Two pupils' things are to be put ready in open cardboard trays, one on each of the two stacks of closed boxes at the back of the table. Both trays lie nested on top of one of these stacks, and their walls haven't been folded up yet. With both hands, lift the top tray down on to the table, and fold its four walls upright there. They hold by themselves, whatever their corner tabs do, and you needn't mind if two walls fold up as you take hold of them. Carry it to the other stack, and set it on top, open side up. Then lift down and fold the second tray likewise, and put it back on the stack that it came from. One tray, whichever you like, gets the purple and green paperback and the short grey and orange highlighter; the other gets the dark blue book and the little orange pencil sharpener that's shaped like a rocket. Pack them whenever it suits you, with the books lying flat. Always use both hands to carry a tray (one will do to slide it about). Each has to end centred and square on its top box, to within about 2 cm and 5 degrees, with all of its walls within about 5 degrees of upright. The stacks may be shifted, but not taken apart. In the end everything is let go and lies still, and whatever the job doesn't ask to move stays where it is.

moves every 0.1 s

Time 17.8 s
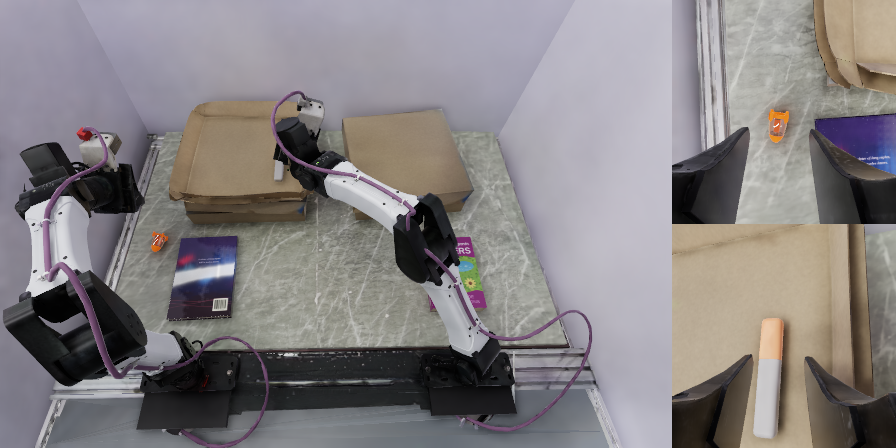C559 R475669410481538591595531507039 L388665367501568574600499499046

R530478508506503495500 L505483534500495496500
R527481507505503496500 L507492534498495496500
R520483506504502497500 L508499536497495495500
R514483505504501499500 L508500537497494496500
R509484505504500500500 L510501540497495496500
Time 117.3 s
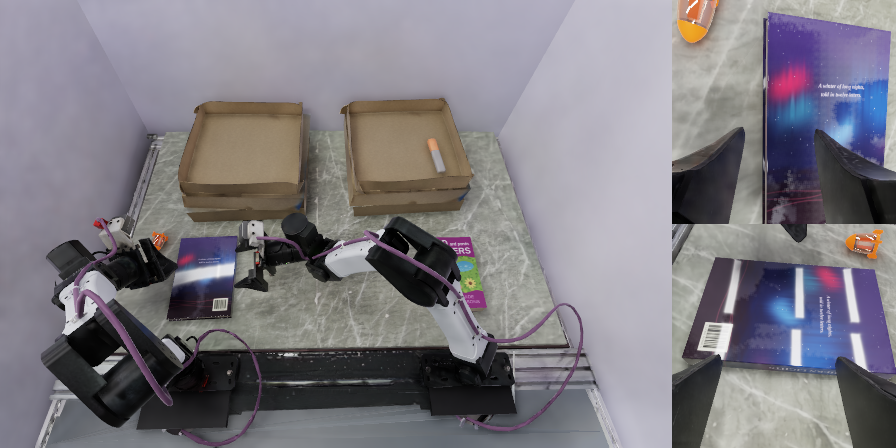C559 R444695335402518488487495599087 L402697337519566573594465507053

R497525512498508495500 L507501496502503498500
R497523512498508495500 L508501496502503498500
R497522512498508495500 L508501496502503498500
R497522512499508495500 L508501496502503497500
R497522512499508495500 L507501496501503498500
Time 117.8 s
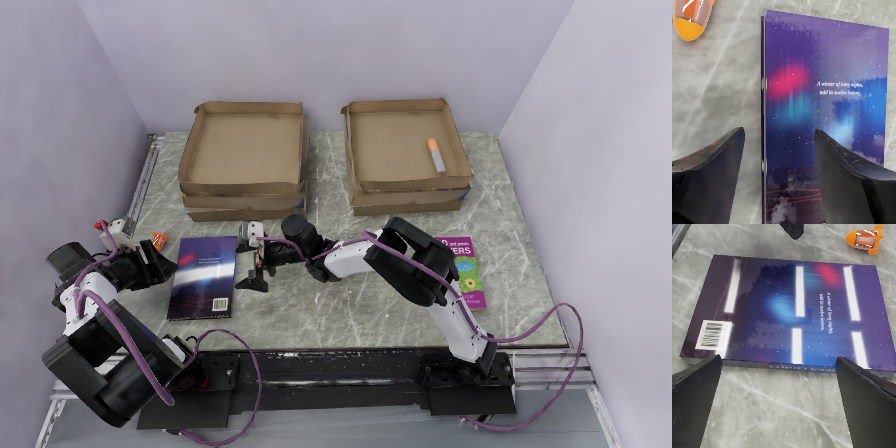C559 R444697336402519489488496599087 L402698337520564574593465505053

R498519511499507495500 L505500498
R498511509499506497500 L505500498
R499503507500504498500 L504501498
R499499504 L503501498
L502501499
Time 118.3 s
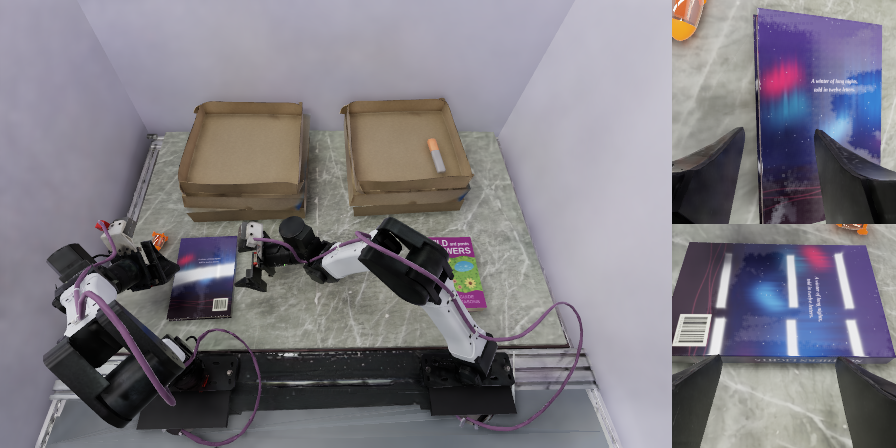C559 R443701338402521495494496600087 L404697337522564574593464503053

hold
hold
hold
hold
hold
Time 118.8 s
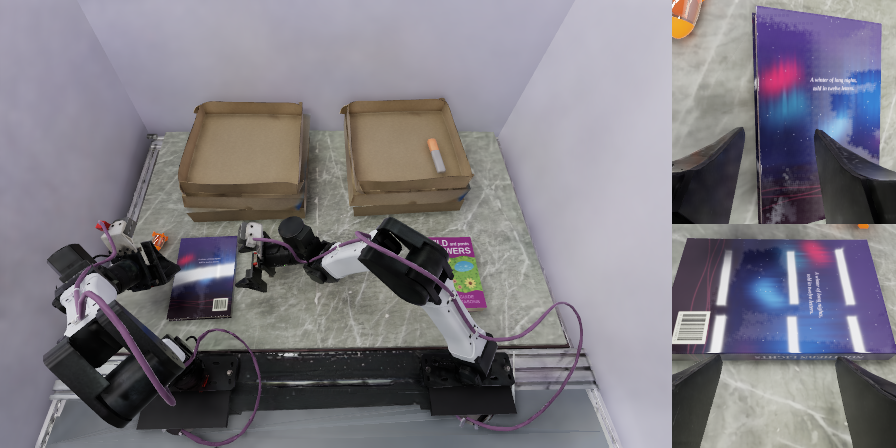C559 R443702338403523495494497600087 L404698336522564574593464503053

hold
R500498499
R500498499
hold
R499504498 L499509500498499497500
R499511498500499499500 L499517499496499495500
R498519498499499497500 L500525499494499493500
R497528498498499496500 L502530500494499493500
R495529499498499496500 L503525502495499495500
R494527499499499497500 L503519503497499497500
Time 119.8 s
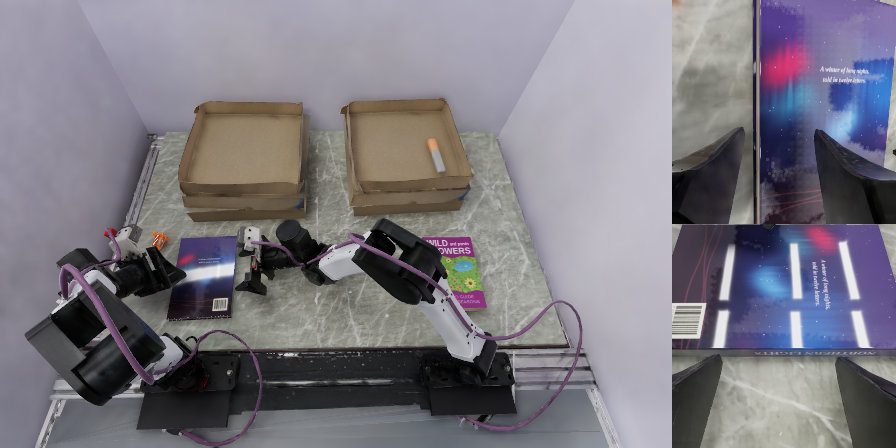C559 R442707338403525494494499600087 L406706335528567569589455507053

R491519497 L510511503498500496500
R488513496500499499500 L517507500499500495500
R490510495 L520504497498501493500
R494510496499500498500 L520502496498501491500
R497511495 L521501494497501489500
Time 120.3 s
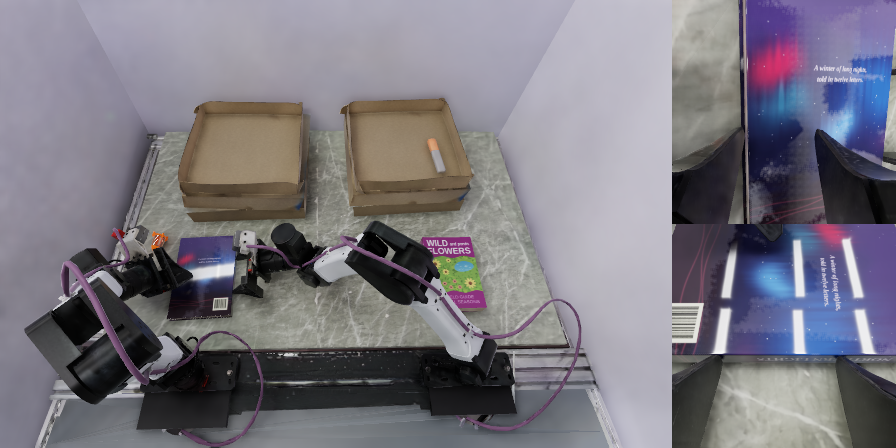C559 R440710337404526493493499600087 L408708336530567568588454507054

R497512493 L523500493497502488500
R497512494 L523497494497502489500
R497512494 L522494494498502490500
R497512494 L522488495498502492500
R497512494 L522482495498502493500
R497512494 L524474495498502495500
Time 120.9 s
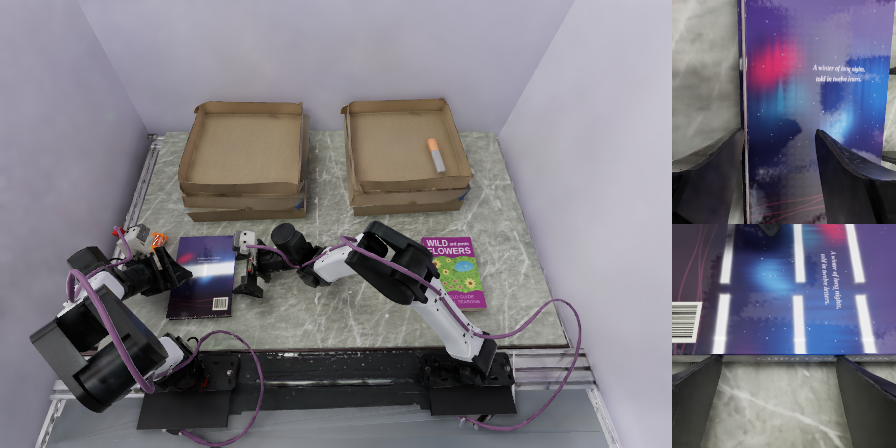C559 R440710337404526493493500600087 L409706336527568568590457506055

R497511494 L526468495497502495500
R497506495 L529464495496502496500
R497506495 L532462494494502496500
R498505496 L535463493493502498500
R498505496 L536464492493501500500
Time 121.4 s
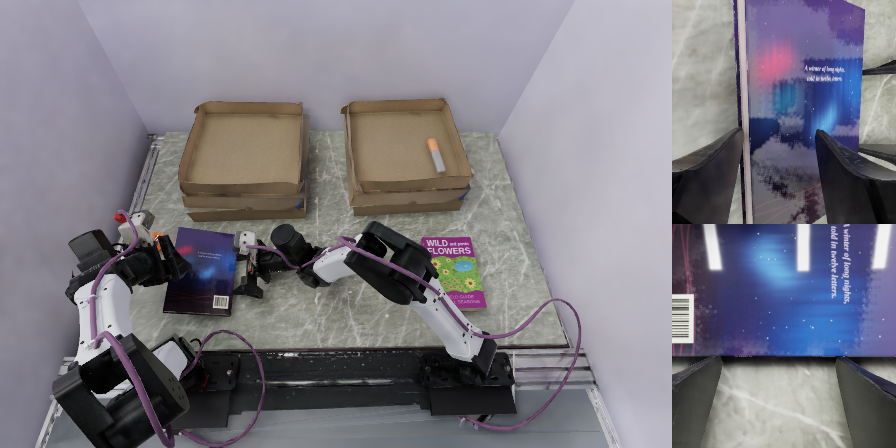C559 R440711337404526493493500600087 L412693336519571568595471504055

R498504497 L539467492492500501500
R498503497 L540470491492499502500
R498503498500499500500 L542476491491498502500
R498502499 L542481491491496502500
R505500501501500500500 L542486492491495502500
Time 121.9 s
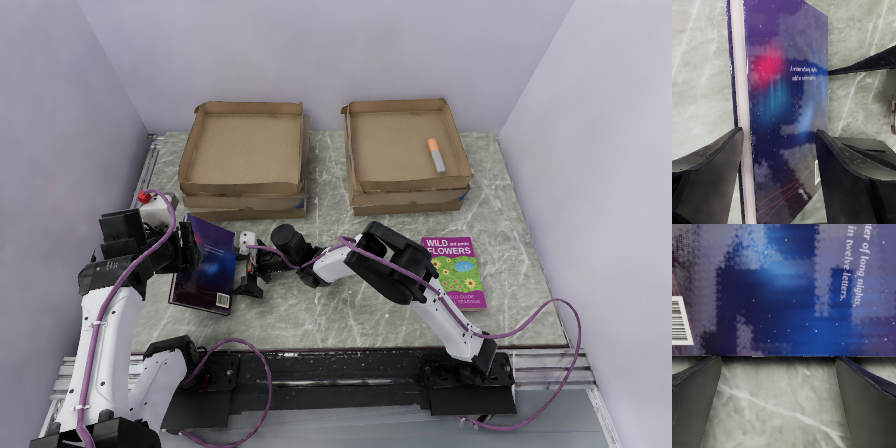C559 R440711337404526493493500600087 L423680337507574567599489501055

R511499503 L541490493491494502500
R524491504 L537495494492493502500
R536484504 L529500496492492503500
R536483504 L513503496493489504500
R540476508 L508504497494489506500
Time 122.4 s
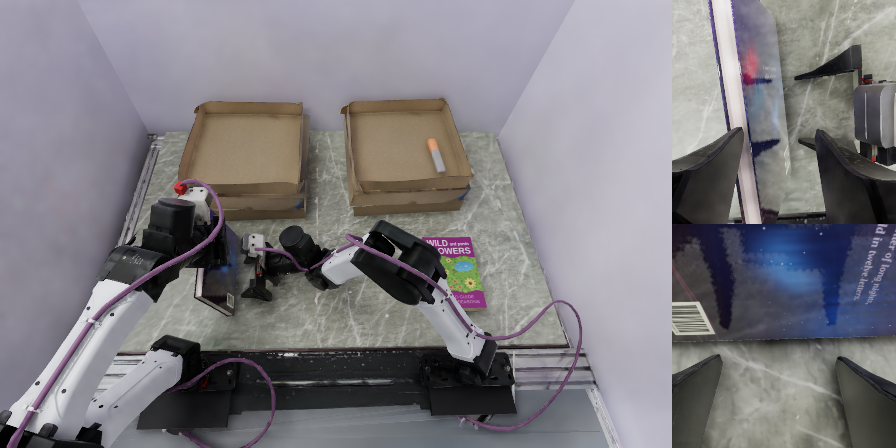C559 R446710335404528493493501600087 L438675338506575566600493499055

R542470512 L509503498495490507500
R537471509 L508503498496492506500
R534467509503499503500 L508503499496492506500
R532467508503499504500 L506503500497492507500
R534474505502499502500 L506502501498492507500
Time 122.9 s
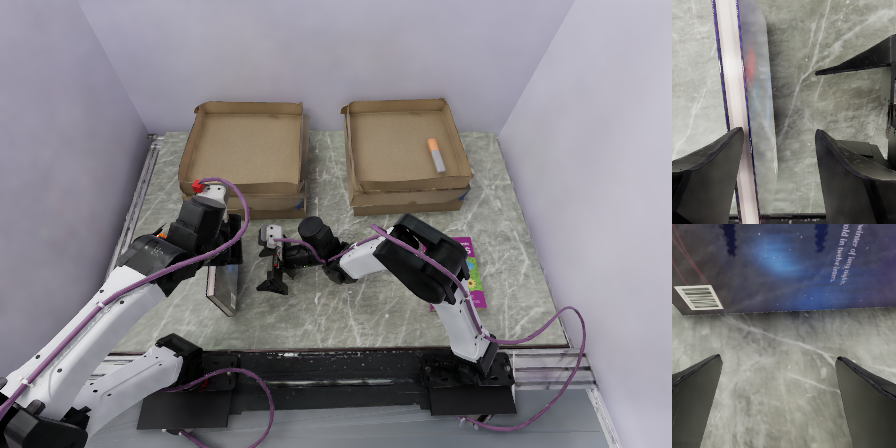C559 R457704337404528493494502600087 L445675338501576565600498502055

R533476506 L507499502500493505500
R523479505503499502500 L500494503501493504500
R517484503502498502500 L496490504502493502500
R512489502 L494487504501494502500
R512491502 L493484504501495502500
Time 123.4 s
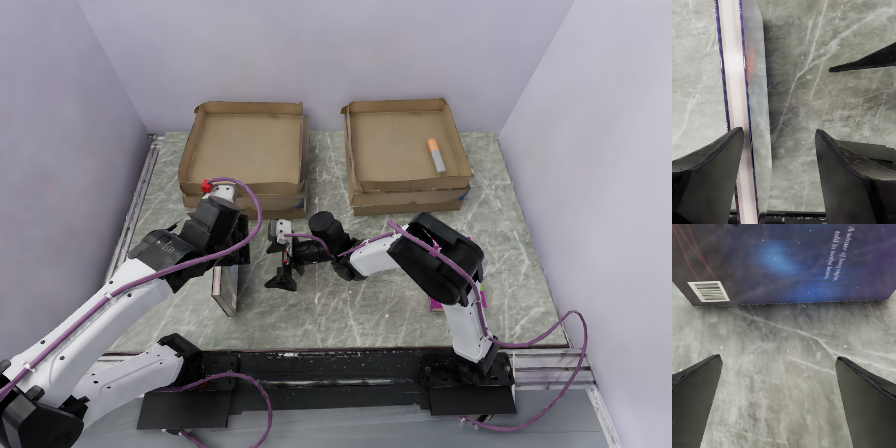C559 R461701338404527493493501600087 L447675338497577564600500504055

R512491503 L479487505505496502500
R511491504 L469491506508496502500
R509491504 L466494506510497502500
R505491503 L477504505510499502500
R502495500 L491510508510502503500
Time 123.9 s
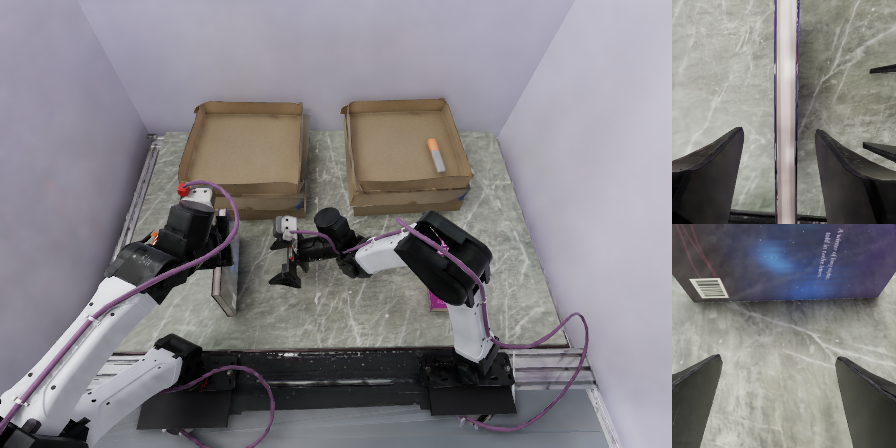C559 R464698339404526493493500600087 L438675336494574567600500509055

L498514511509502503500
R500503499 L499508512509500502500
R500503500 L500501513509499501500
R500503500 L499498514508499501500
R500502500 L498500513507499502500
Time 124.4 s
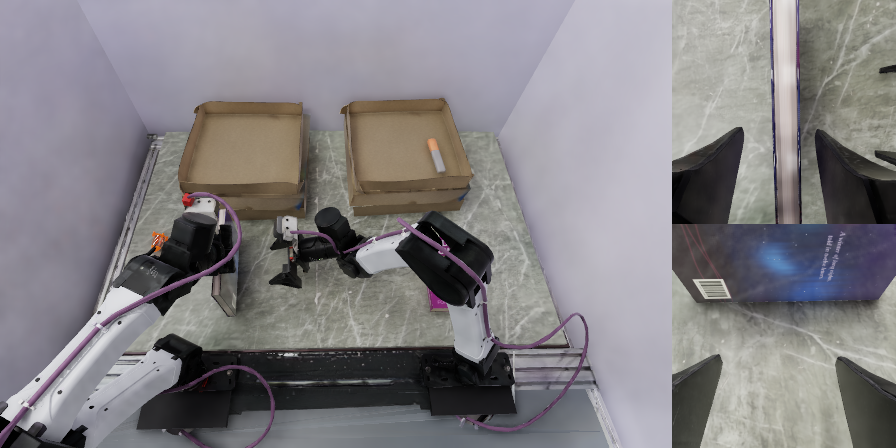C559 R464698339404526492492500600087 L438681336495572570600500507055

R500503500 L498502511506499502500
R500502500 L498503510506499502500
R500502500 L497503510506498502500
R500502500 L497500510506498502500
R500502500 L497497510506498502500
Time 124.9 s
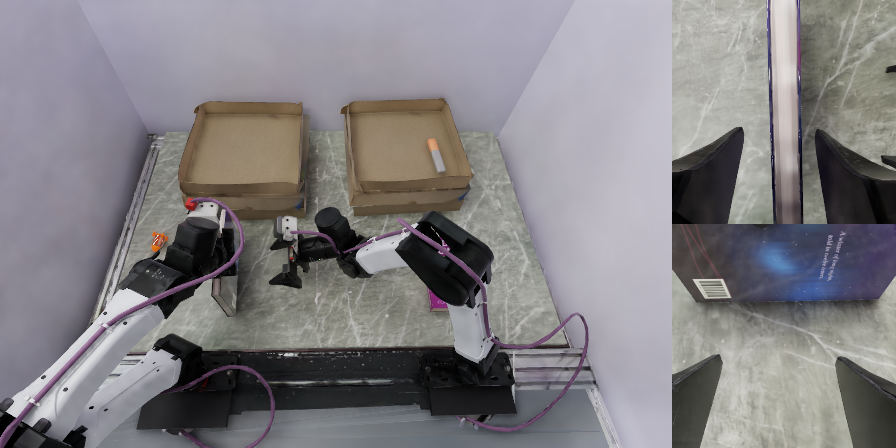C559 R464698339404526492492500600087 L438684337496572570600500507055

R500502500 L497494510506498502500
R500502500 L497494510506498502500
L497494509505498502500
L496494509505498502500
L496495508504498502500
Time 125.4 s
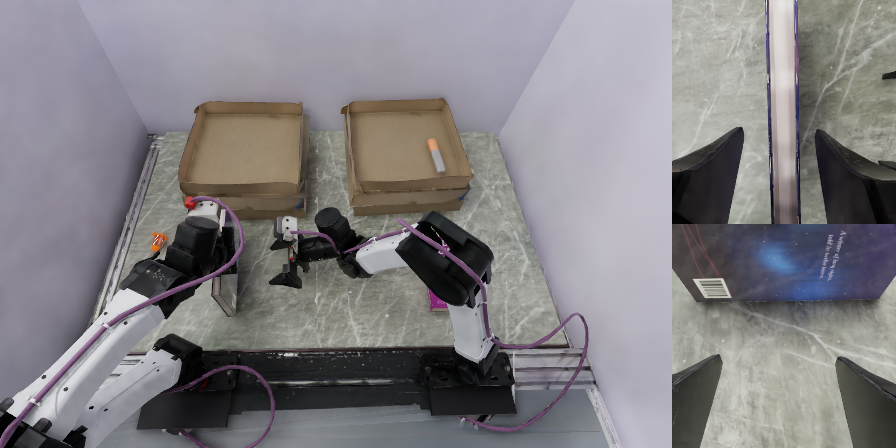C559 R464698339404526492492500600087 L439683338495570572600499507055

L496496506503499502500
L497498503
L498500501
hold
hold
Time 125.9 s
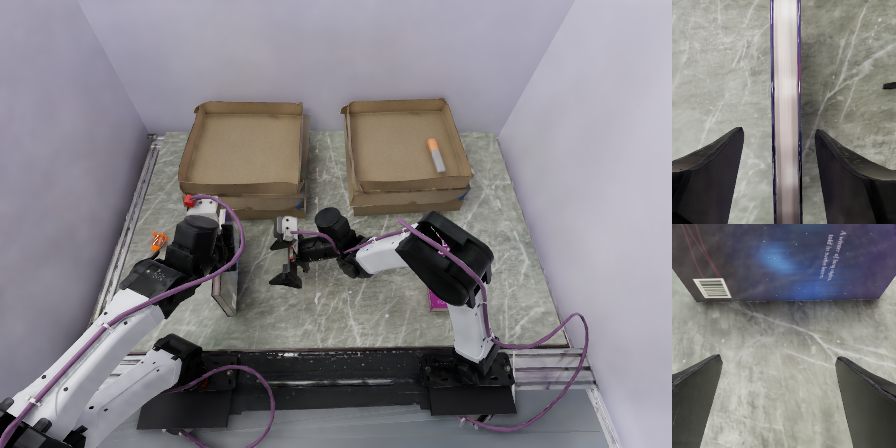C559 R464698339404526492492500600087 L438682339494568573600501507055

L500502499
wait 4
L500501499500500500460
L500501499500500500460
L500501499500500500460
L500500499500500500481
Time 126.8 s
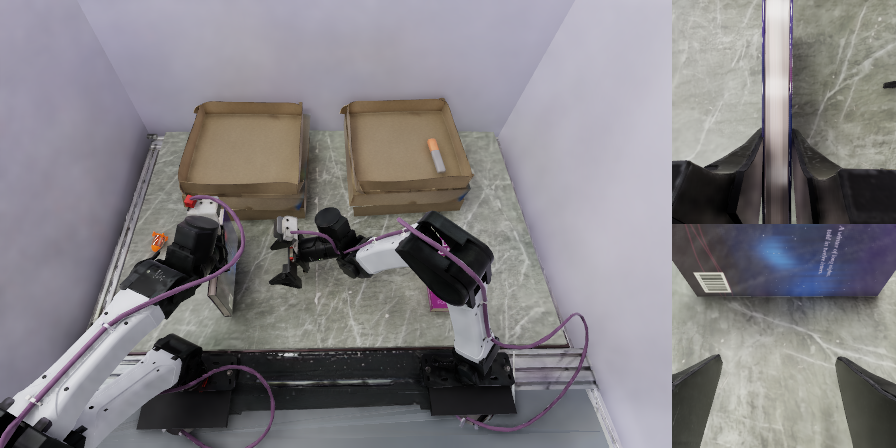C559 R464698339404526493492500600087 L438683339494568573600501507018

L500500499500500500483
L499500499500499500483
L499500499500499500483
L498488491495500501490
L497476484491502502490
L502457486491503499490
L509440494494505494490
L515424508500505488490
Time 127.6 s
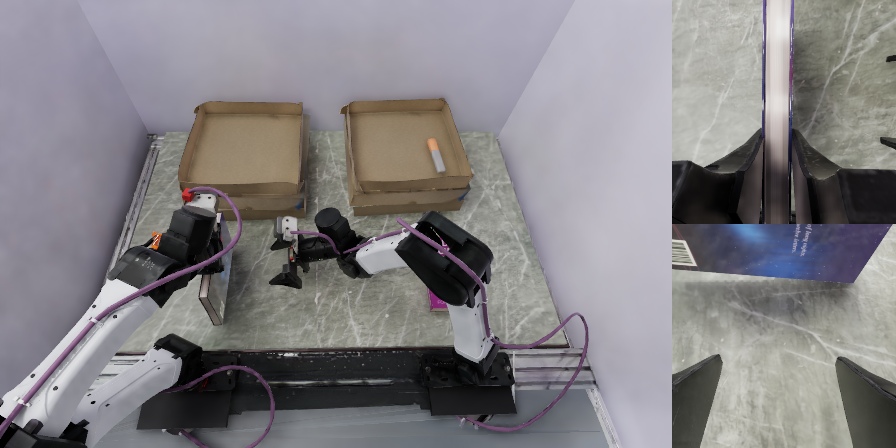C559 R464698339404526493492500600087 L438675335494576565600503505018

L516415518504504484490
L515412523506503482490
L516412524507503481490
L516423523508504483490
L516433521509505484490
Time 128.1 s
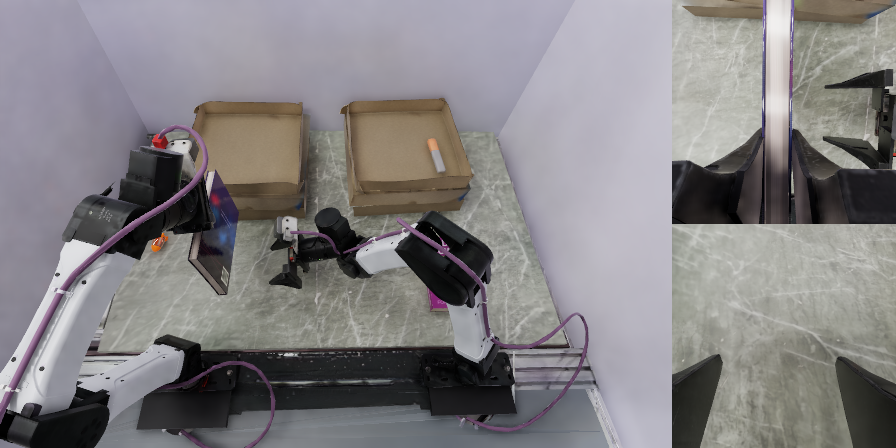C559 R464698339404526493492500600087 L440648344506574567599487506018

L515442520509505486490
L514445521509504486490
L516438536513504485490
L517431551516504482490
L515441543516503484490
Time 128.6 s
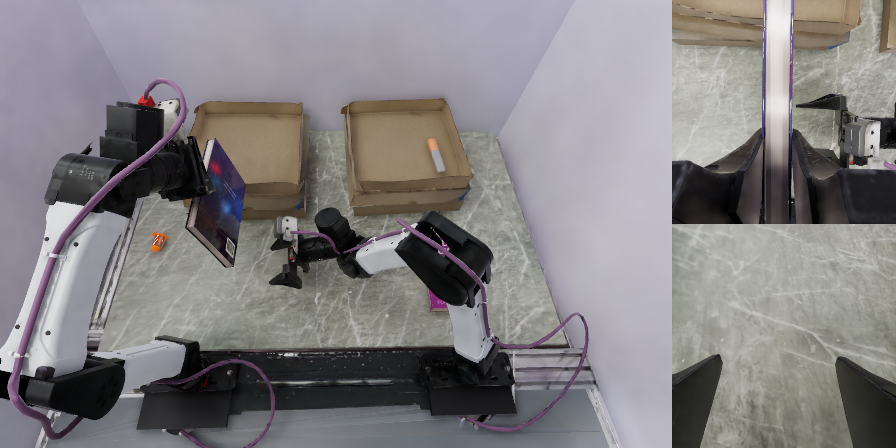C559 R464698339404526493492500600087 L442635354514571569597476505018

L515451544515503485490
L515460542514504485490
L515458549514504484490
L513458543515503486490
L514458545517503486490
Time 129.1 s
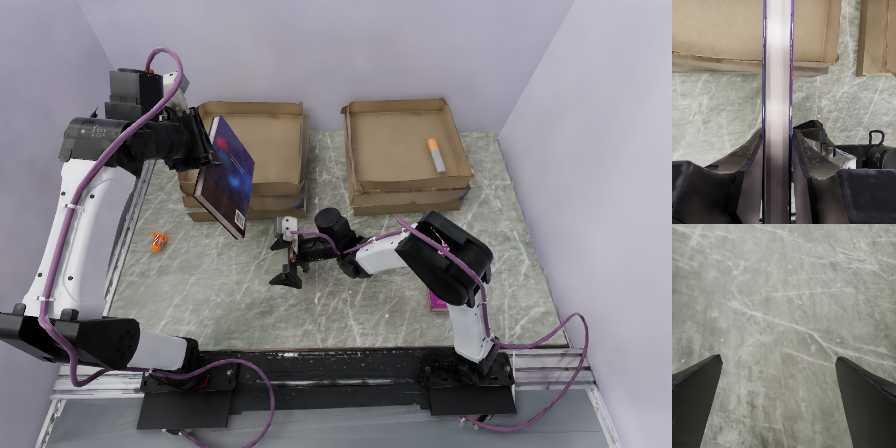C559 R464698339404526493492500600087 L444634368520570569595468505018

L515457546517503485490
L515455553517503483490
L513456547518503485490
L512460547517503485490
L513461546517504485490
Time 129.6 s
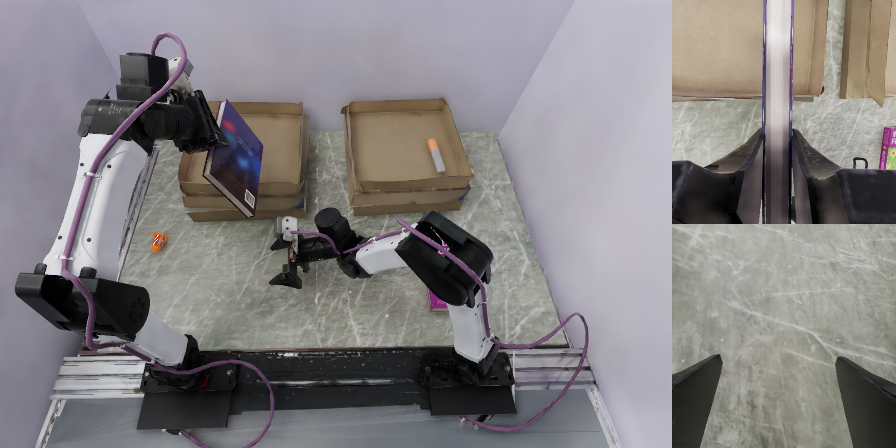C559 R464698339404526493492500600087 L445635381525567570591460506018

L514459553517504484490
L513458545517504486490
L512461545516503485490
L512462544516504485490
L512462549516504483490
